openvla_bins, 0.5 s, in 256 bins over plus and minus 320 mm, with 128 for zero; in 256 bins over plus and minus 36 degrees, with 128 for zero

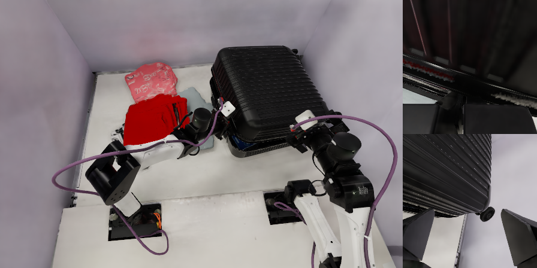R 360 -29 685, -3 -71 70, 67 -53 -51, 95. L 116 -40 838, 81 -34 48, 55 72 -41, 0. Camera 884, -2 -46 -89

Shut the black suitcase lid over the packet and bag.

129 128 130 119 128 130 228 120 139 139 129 128 126 0
